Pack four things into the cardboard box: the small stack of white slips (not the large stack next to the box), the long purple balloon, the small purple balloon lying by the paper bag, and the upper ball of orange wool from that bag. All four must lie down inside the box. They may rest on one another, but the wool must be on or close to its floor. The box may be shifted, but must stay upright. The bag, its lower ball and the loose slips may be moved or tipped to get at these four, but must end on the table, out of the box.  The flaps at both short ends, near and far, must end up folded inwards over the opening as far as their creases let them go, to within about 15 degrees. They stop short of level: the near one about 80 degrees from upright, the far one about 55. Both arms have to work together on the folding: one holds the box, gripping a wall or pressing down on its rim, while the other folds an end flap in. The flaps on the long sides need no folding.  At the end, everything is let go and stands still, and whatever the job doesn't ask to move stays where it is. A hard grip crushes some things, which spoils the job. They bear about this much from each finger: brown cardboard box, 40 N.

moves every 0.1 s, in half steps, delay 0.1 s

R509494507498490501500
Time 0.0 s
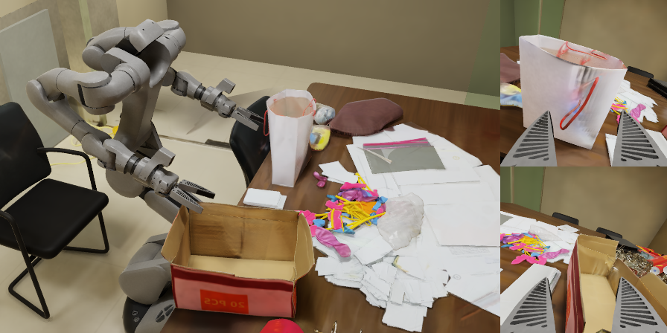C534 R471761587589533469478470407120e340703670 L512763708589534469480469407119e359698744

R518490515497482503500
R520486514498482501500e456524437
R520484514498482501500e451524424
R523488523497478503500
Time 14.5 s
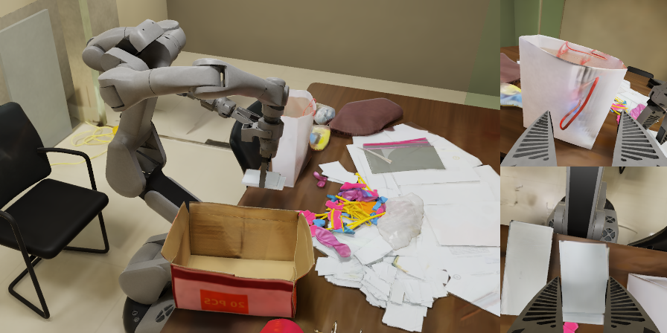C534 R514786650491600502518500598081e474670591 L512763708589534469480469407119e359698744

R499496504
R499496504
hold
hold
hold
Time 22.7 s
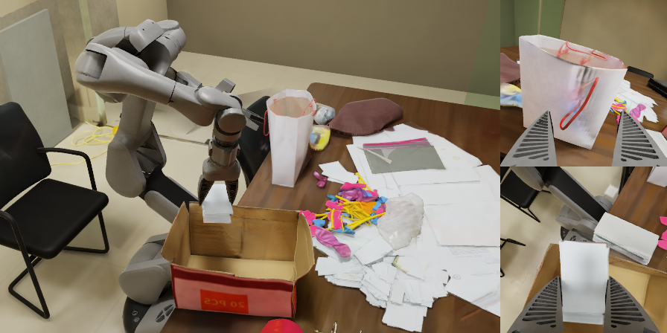C534 R475748569485597519598512517081e407644552 L512763708589534469480469407119e359698744

R490514472497508499490
R489514470497508499490e479526489
R490512472500508500490e479530489
R491512476500508500490
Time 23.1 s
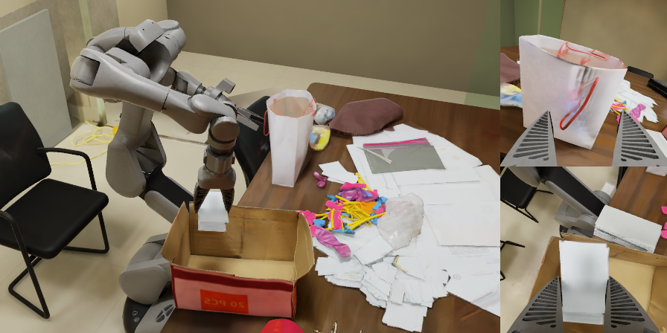C534 R473750564486597519599511512081e404647550 L512763708589534469480469407119e359698744

R490514474498508501490
R493518479497506499490
R494524483
R494530489499504498490
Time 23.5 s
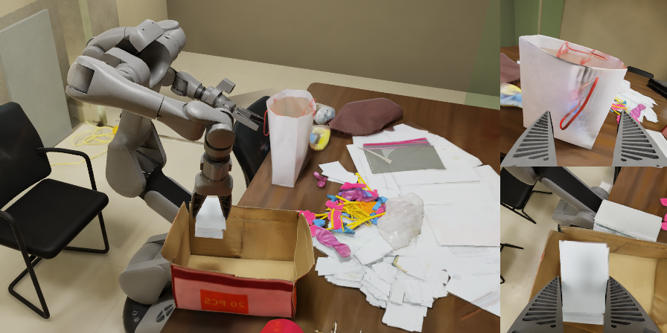C534 R472753560488597519599511507081e401651549 L512763708589534469480469407119e359698744

R493532488
R492532490497504499490
R491532488
R495530491499504498490
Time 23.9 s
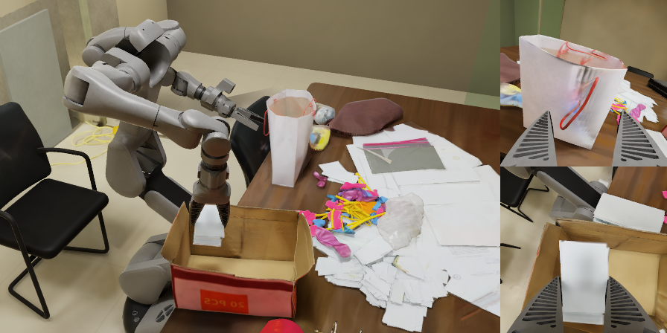C534 R471759558489598518599510505081e399657547 L512763708589534469480469407119e359698744

R495526491
R494528496
R494532496497502499490
R495534498
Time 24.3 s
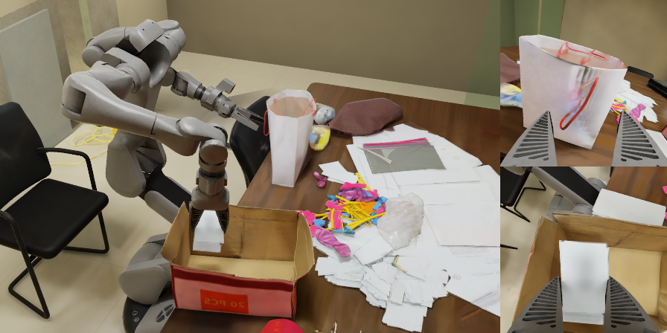C534 R471763556491598518600508504081e397662546 L512763708589534469480469407119e359698744

R499532503e495520498
R497534497497500499490
R497534497
R498534501
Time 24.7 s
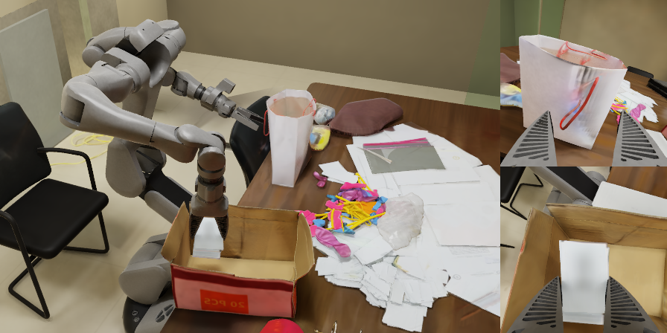C534 R470769556493598517600507503081e396666546 L512763708589534469480469407119e359698744

R496526499498500501490
R497526497496500499490
R497530497
R496536499497500499490
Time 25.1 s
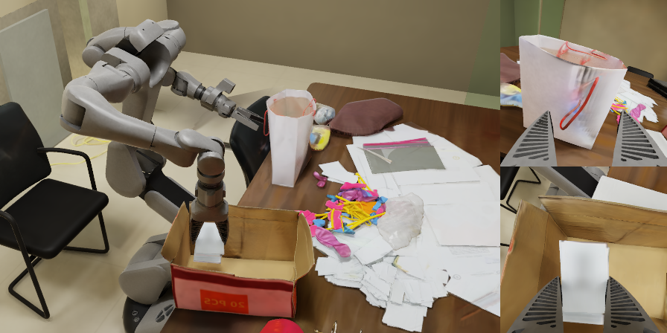C534 R471774556494599515600506503081e396669545 L512763708589534469480469407119e359698744

R496536499
R494536502
R496534499497500499490
R499532496e494520500
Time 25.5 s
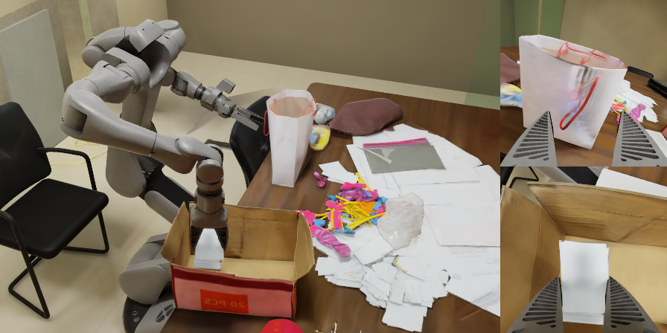C534 R470780556495599514600505503081e395672545 L512763708589534469480469407119e359698744

R497526499
R497526499497500499490
R499528496
R496534499497500499490
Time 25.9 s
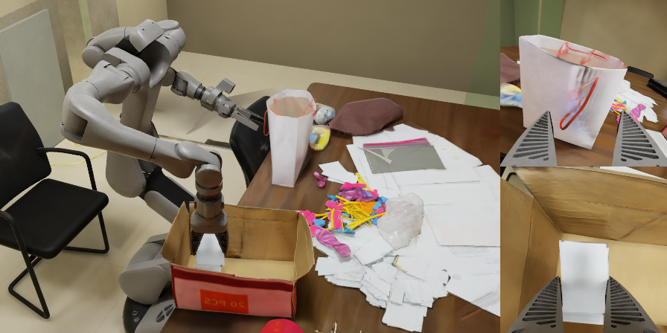C534 R471785556496599513600504503081e395674545 L512763708589534469480469407119e359698744

R497534497
R496534499497500499490
R497534497
R496534499497500499490
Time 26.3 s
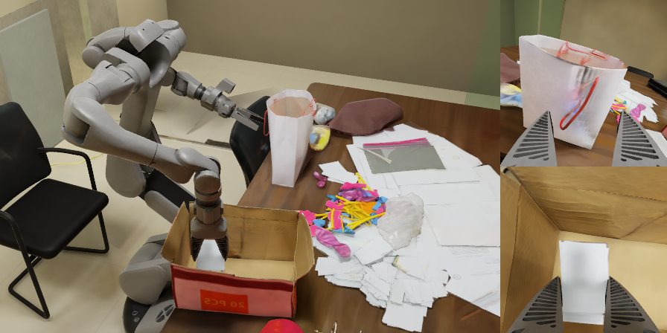C534 R471791556497599512600502503081e395676545 L512763708589534469480469407119e359698744

R497526497
R497524497
R499528496497500499490
R498528494
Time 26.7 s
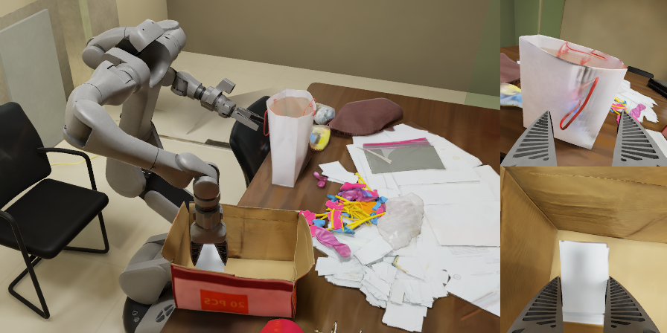C534 R470796556498599512600501503081e396677545 L512763708589534469480469407119e359698744

R497526497
R499524496
R498522494497500499490e494520502
R498520494e490524502
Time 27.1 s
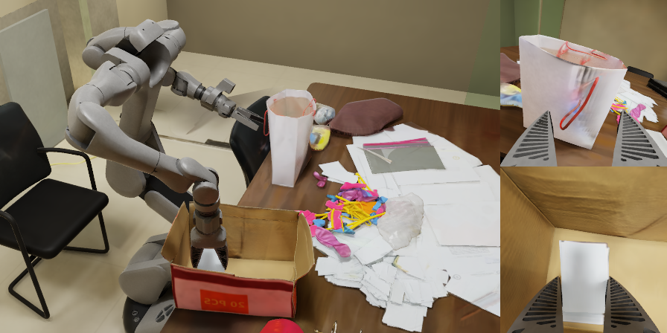C534 R470801556499599511600501503081e396678545 L512763708589534469480469407119e359698744

R496520501
R496518499
R496516495
R498512494
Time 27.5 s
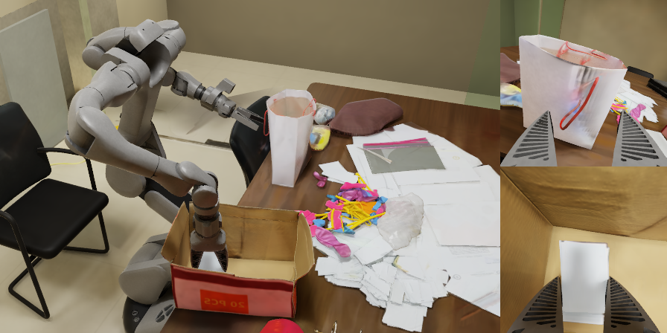C534 R470804557499599511600500503081e396681545 L512763708589534469480469407119e359698744

R500512494
R502512493e496516501
R498512494e494518502
R491516499
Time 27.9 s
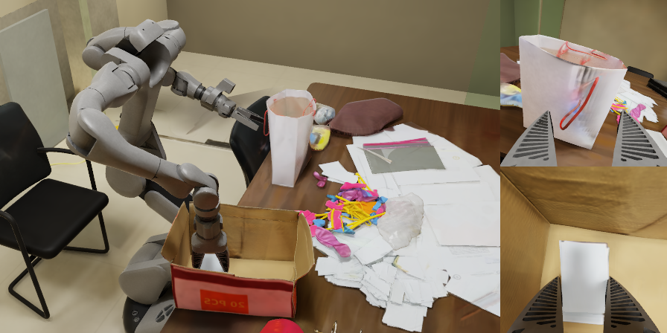C534 R471806556500599511600500503081e397682545 L512763708589534469480469407119e359698744

R494514496
R500512494
R501512496
R501512496
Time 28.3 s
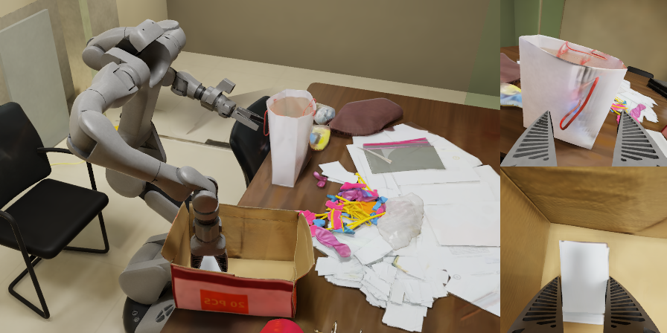C534 R470808556500599511600500503081e397684545 L512763708589534469480469407119e359698744

R499512496e496512501
R499508498e494514502
R491510499
R495506498
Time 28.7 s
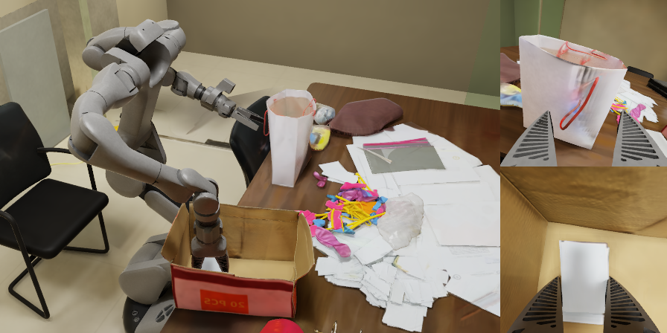C534 R471810556500599511600500503081e397685545 L512763708589534469480469407119e359698744

R499502496
hold
R501500496
hold
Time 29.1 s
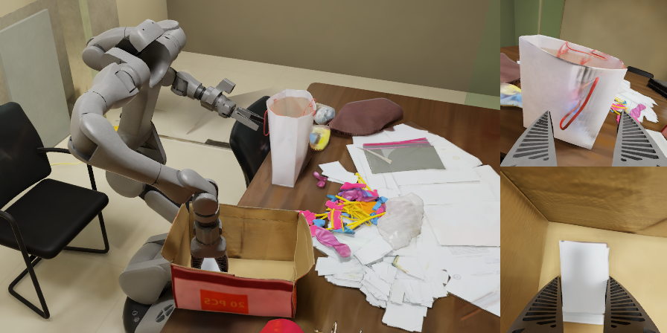C534 R470810556499599511600500503081e397685545 L512763708589534469480469407119e359698744

hold
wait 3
R500500500499500498522
R500498500499500498522
R498498501500500500519
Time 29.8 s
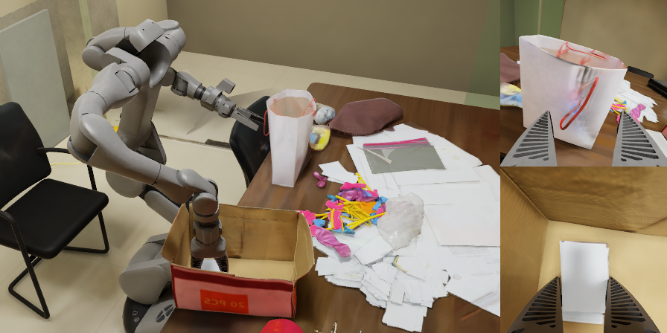C534 R470810556500600510600500503091e396686545 L512763708589534469480469407119e359698744

hold
R498488501
R498476501501502502500
R504468501
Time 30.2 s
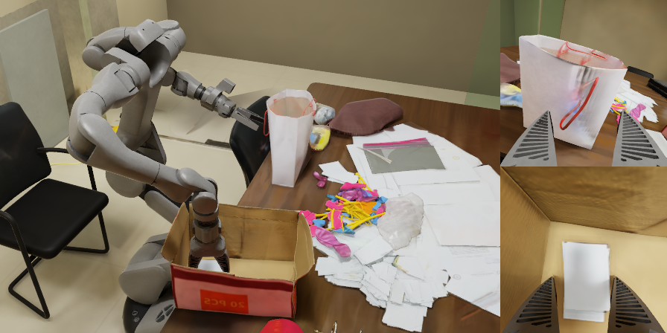C534 R470809556499600510600501503101e396686545 L512763708589534469480469407119e359698744

R504468501503500501500
R503468503
R503470503
R504470505503500501500
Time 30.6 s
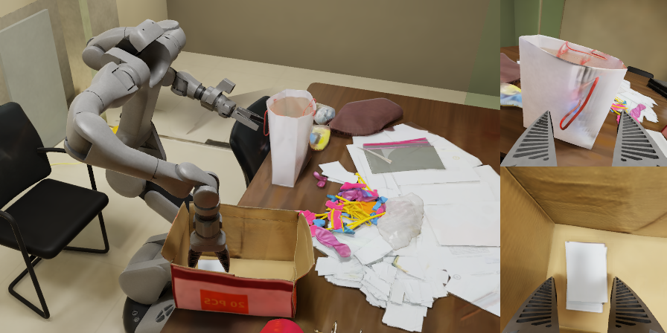C534 R470803555498599511600502503101e395685545 L512763708589534469480469407119e359698744

R503470503e500488500
R505468502
R505466502502500499500
R506466504
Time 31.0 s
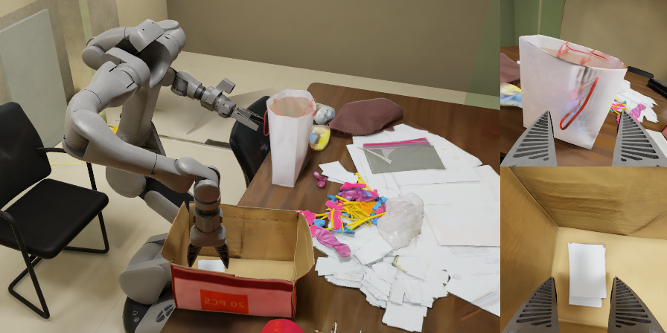C534 R470797555496599511600503503101e394684545 L512763708589534469480469407119e359698744

R502468506504500501500e504478499
R502468506e508470497
R511462496500498500500
R510462498
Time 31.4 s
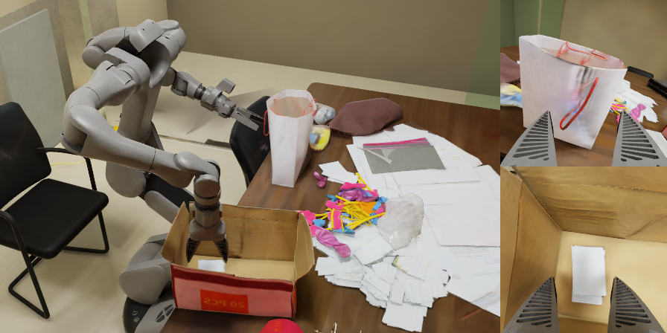C534 R469792556495599513600505502101e394681545 L512763708589534469480469407119e359698744

R504466501503500501500
R504466505
R505466502e508468499
R506466504503500501500e510460498
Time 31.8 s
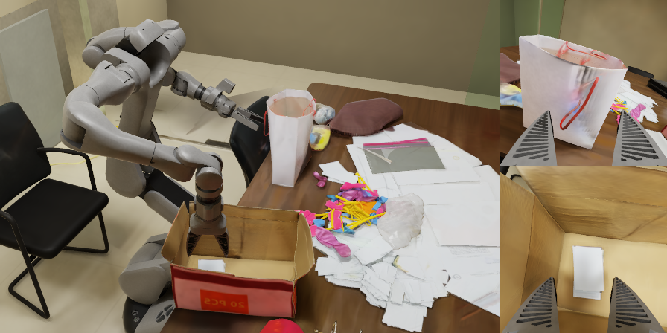C534 R469786556494599514600506502101e394678545 L512763708589534469480469407119e359698744

R509462495
R504466499
R503468503503498501500
R502468506e507466502
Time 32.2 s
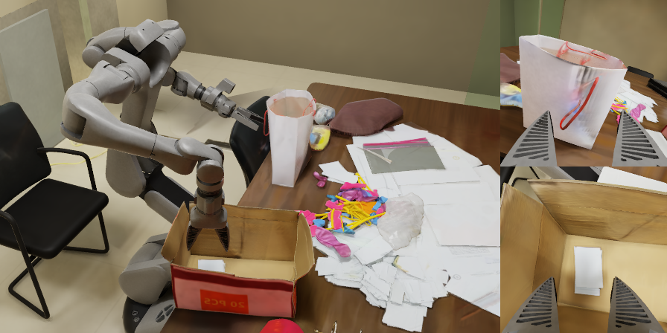C534 R469779556493599515600507502101e395673545 L512763708589534469480469407119e359698744

R503468503e507462502
R506466498500500500500
R504466501
R503466501503500501500
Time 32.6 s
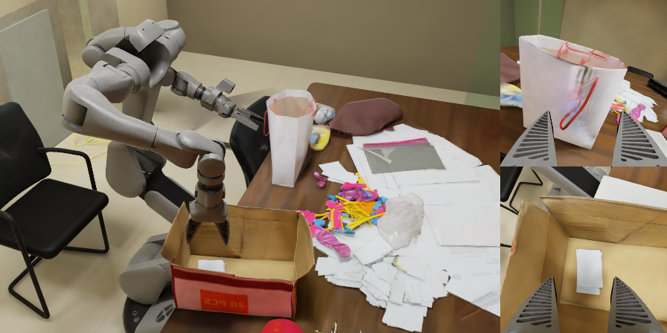C534 R469773556491598516600508503101e396668545 L512763708589534469480469407119e359698744

R503466503e505476502
R505466502e505474502
R504468501503500501500
R504468505
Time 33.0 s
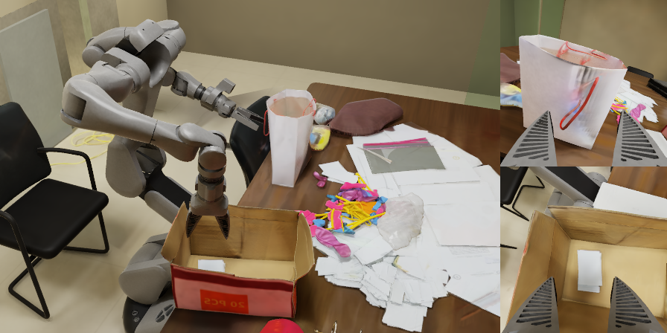C534 R470767556491598517600509502101e397665546 L512763708589534469480469407119e359698744

R507472508
R509470512504502499500
R511468513
R512468510504502499500e508480504
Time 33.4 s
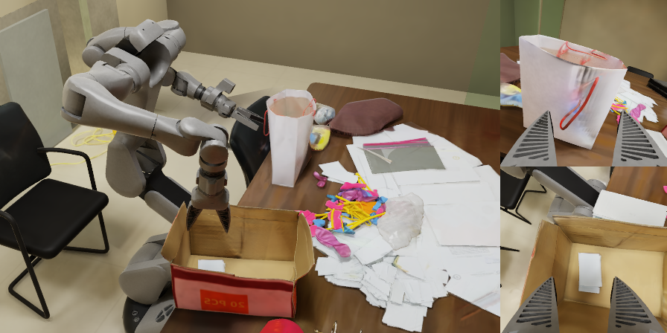C534 R470762558490598519599510502101e397663546 L512763708589534469480469407119e359698744

R510468509e508478504
R509470507502502499500
R508472510
R516476514504504499488
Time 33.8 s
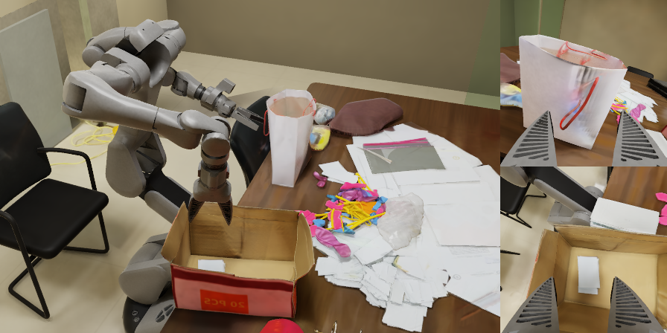C534 R472756560490597521599510501101e398660547 L512763708589534469480469407119e359698744

R518482519504504499488
R516488522504506499495
R517488524504506499500
R518488525506504498500
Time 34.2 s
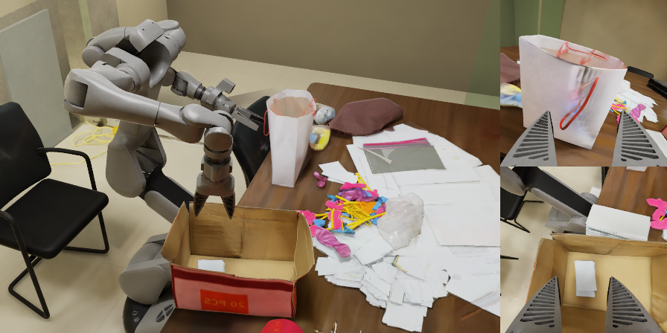C534 R475753563492597524600509497089e400658547 L512763708589534469480469407119e359698744

R518488525506504498500
R517488524503506497500
R516488522503506497500
R520490525503504497490
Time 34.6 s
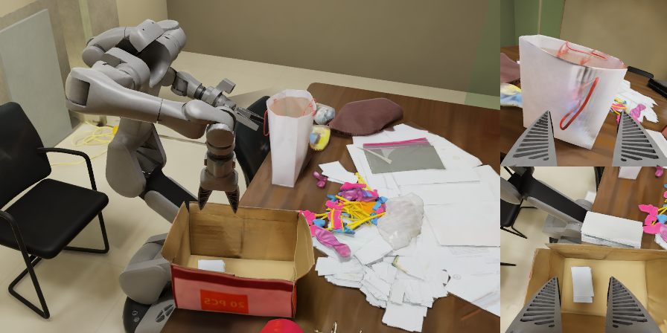C534 R478751567494596527600508494089e401657547 L512763708589534469480469407119e359698744

R522494526503504497490
R518500527505506496495
R518500525505506496500
R520500527505506496500
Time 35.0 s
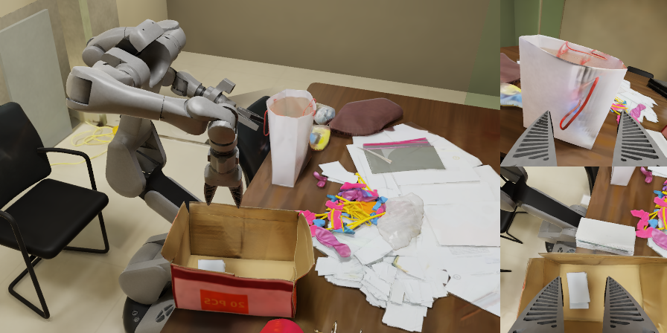C534 R482750572498596529599505490078e402656547 L512763708589534469480469407119e359698744

R521500529503506497500
R518500527504506499500
R516498526504504499500e505512496
R516502526503504497492e503516497
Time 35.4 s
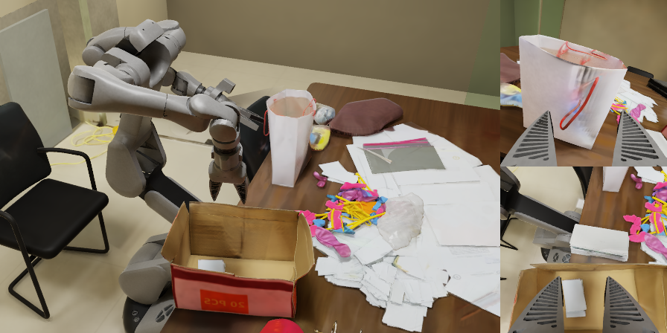C534 R487749577501595531599503486078e403656547 L512763708589534469480469407119e359698744

R513506525505506496492
R518504525505506496500
R521500529505506496500
R518502527504506499500
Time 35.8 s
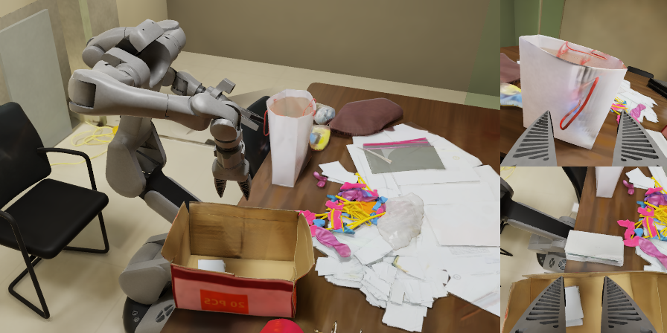C534 R490749581505594533598501482069e404658547 L512763708589534469480469407119e359698744

R518502525504506499500
R516504526503504497500
R516502526503504497500
R518502527504504499493
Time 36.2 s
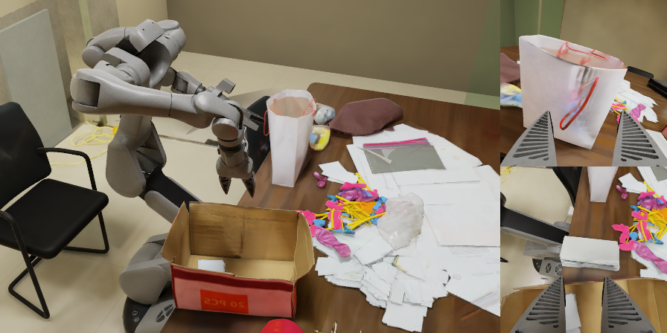C534 R494750586508593535598500479069e406658547 L512763708589534469480469407119e359698744

R518504527504504499493
R516508526504506499500e509510497
R516506526504506499500e508512497
R514508527506504498500
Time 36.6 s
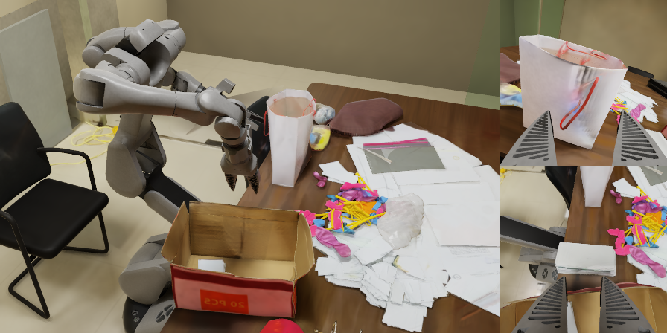C534 R498750590511592536597499475062e408658547 L512763708589534469480469407119e359698744

R516506526504504499500
R517504528504506499500
R516506526503504497500
R516508526503504497496
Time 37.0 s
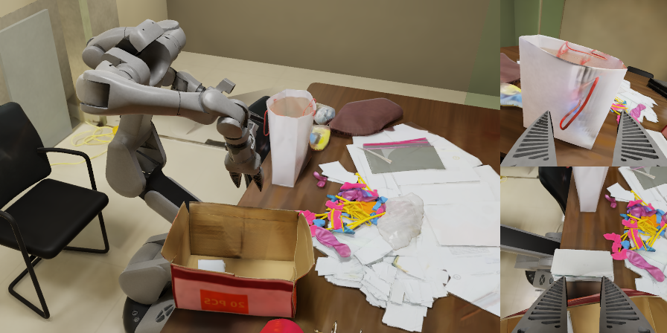C534 R502751595514591538596498472062e410658547 L512763708589534469480469407119e359698744

R516508526504504499496
R516508526
R516508526504504499500
R517510524504504499500
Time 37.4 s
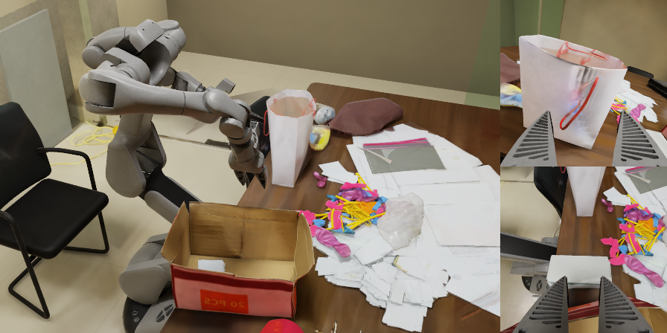C534 R505752600516590540595497469058e413658547 L512763708589534469480469407119e359698744

R516510526504504499500
R518508525
R515508524502504499500
R514510522504504499500e515512499
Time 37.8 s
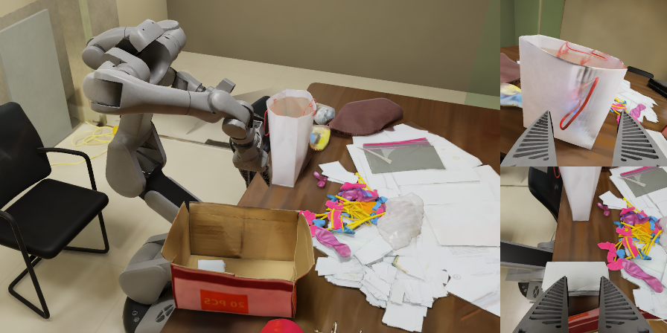C534 R509754605518589541594496467058e416659547 L512763708589534469480469407119e359698744

R513512525e515514499
R513514525504504501500
R513514525
R516512522502504499500
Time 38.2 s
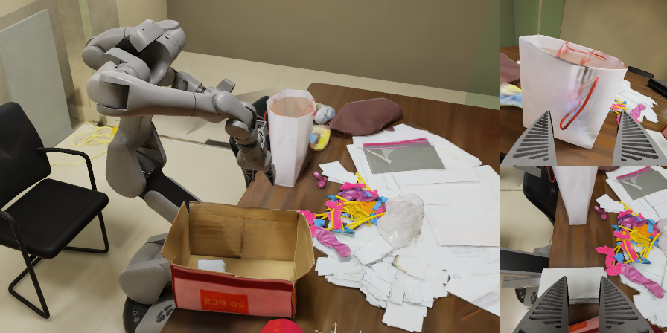C534 R513756609520588542593496465058e420660547 L512763708589534469480469407119e359698744

R517512524
R515512524504502499500
R514512522504504499500
R517512524
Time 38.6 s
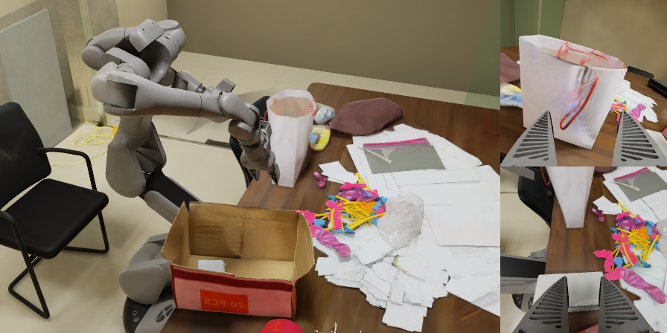C534 R516758613522588543593495462058e424660548 L512763708589534469480469407119e359698744

R515512524
R514514522503502501500
R516514522e520516501
R517514524504502499500e520518501
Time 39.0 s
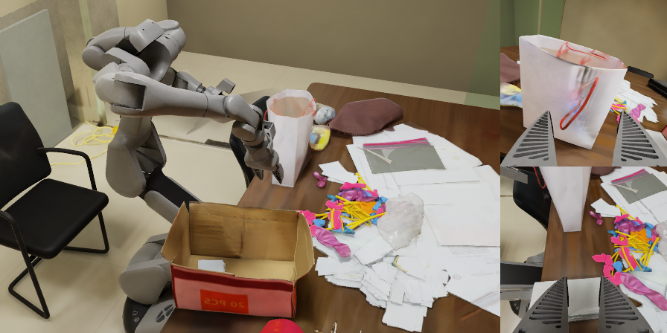C534 R520760618523587544592496461058e428661549 L512763708589534469480469407119e359698744

R514520521
R514516522504502501500
R516512526504502499500
R516512526
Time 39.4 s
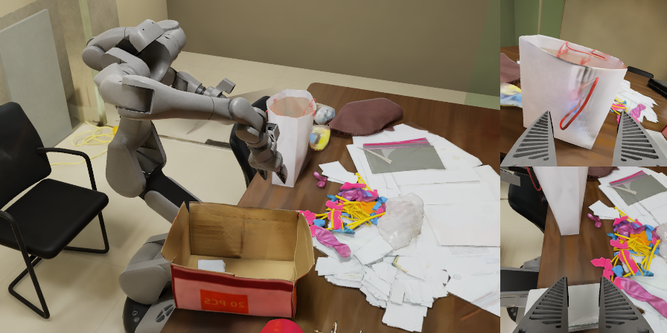C534 R523763621524586545591496459058e432663550 L512763708589534469480469407119e359698744

R516512526502502499500
R517514524
R515514524504502501500
R515514524
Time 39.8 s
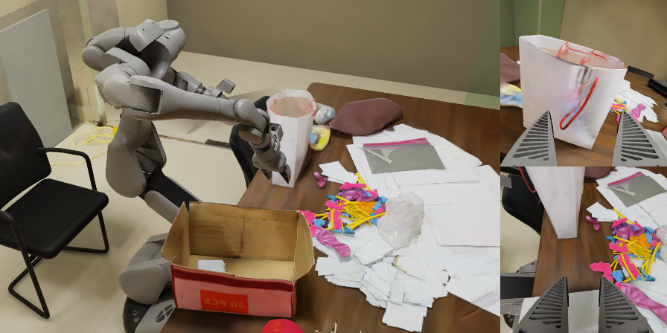C534 R526766626525585546591496458058e436665551 L512763708589534469480469407119e359698744

R517514524504502499500
R518512525
R516512526502502499500
R518512525502502499500e519522506
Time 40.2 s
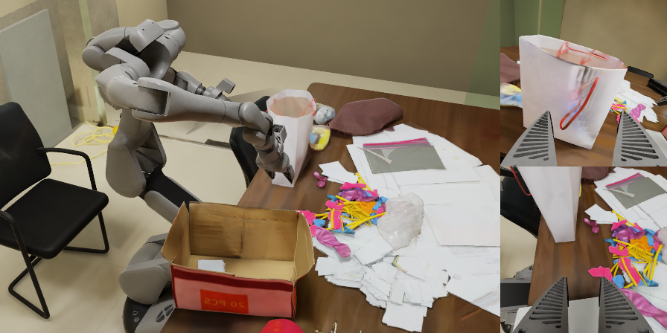C534 R530768630526585547590496457058e440667553 L512763708589534469480469407119e359698744

R517514524504502499500e517524505
R513520519
R514516521503502501500
R516512526504504501500
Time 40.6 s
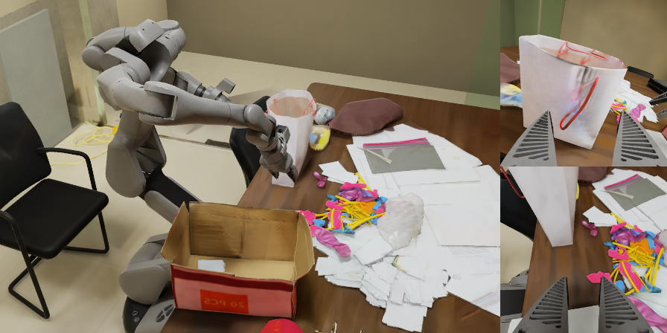C534 R533771634527584547589496456058e443670554 L512763708589534469480469407119e359698744

R518514525
R518514525
R518512525502502499500
R515512524e515522507
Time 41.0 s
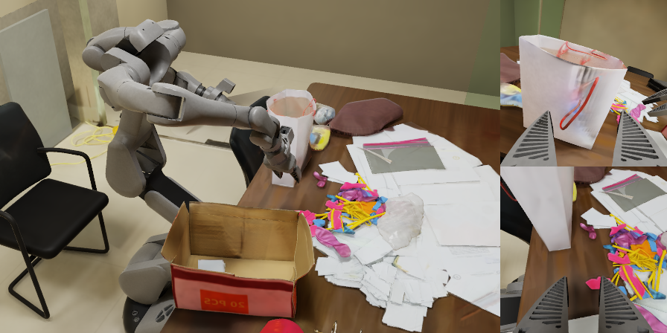C534 R536774638528583548589497454058e448672556 L512763708589534469480469407119e359698744

R515512524504502499500e513524506
R515518518
R516516522502502499500
R518512527504502499500
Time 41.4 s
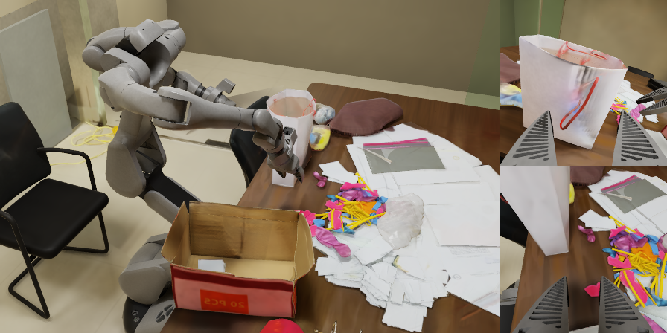C534 R540776642529582548588497453058e451676558 L512763708589534469480469407119e359698744

R516512526
R518512525504502501500
R518512525
R517512524504502499500
